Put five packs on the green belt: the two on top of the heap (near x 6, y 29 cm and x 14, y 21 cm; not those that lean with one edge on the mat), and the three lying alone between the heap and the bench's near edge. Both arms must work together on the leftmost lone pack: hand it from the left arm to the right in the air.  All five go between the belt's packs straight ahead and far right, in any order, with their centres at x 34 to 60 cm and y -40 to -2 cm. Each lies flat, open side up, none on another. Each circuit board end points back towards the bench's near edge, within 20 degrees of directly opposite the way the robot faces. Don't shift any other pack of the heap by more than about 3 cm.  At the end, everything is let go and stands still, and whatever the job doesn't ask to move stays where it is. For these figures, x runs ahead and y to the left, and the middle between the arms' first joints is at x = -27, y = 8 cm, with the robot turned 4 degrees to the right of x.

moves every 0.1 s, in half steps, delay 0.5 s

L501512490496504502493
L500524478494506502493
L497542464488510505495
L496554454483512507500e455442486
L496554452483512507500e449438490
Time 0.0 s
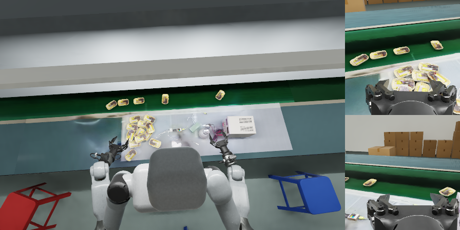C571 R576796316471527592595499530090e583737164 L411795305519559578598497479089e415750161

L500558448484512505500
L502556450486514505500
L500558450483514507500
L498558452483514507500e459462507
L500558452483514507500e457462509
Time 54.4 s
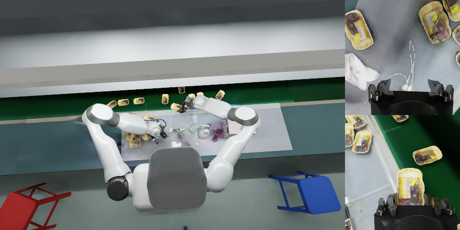C571 R513828375454586522543499590058e600707309 L482826318513599509445500584082e409689311

R518514529502536502490 L500506448491490507500e504528506
R514514529502538504490 L500506448494492506500e498536504
R512516529502538504490 L500508444492490505500
R512520527502536502490 L500506444491490507500
R510522529504536502490 L502506448491492507500
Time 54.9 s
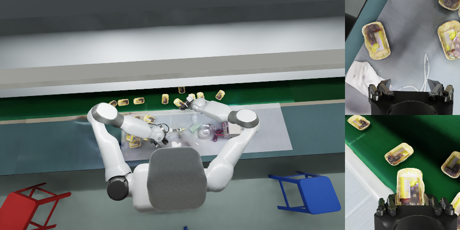C571 R518831384463584539571499570058e602713307 L482827306505600504438500579082e413692313

R508524527504536502490 L500508448491492507500e498546502
R506526521502536502490 L499508456491490507500e490552499
R505526516502536502490 L502508454490490505500
R499524512502528500490 L501508468492490505500
R496522506500522500490 L500508474491490507500
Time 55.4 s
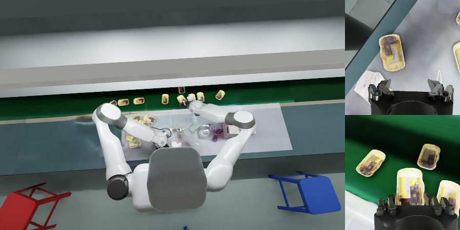C571 R523835392477582552591500541058e599720308 L481829294499600499433500574082e415699315

R496518504500512500490 L499506484491490507500e498532500
R496516504 L501506486494490506500e494534498
R500510502 L501506488496492504500
R500508502 L501504492496494504500
R498510502 L501506492494492506500
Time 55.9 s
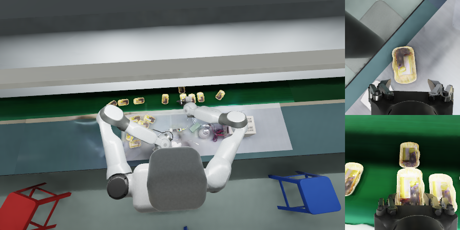C571 R525841396493581558599500512058e594727310 L481831285493599492427501568082e416707315

R500510502 L501506492494492506500
R500510500 L500508494494494504500e498516498
R500510500 L500508496496494502500e496518498
R500510500 L498508496496494502500
R500506500 L500504498
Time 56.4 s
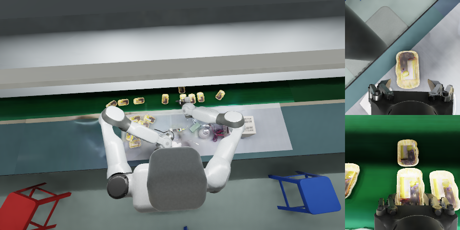C571 R525844397494581558599500511058e591730311 L481833283489599487423500564082e416711315

hold
L500498496
L500498494
L500498494
hold
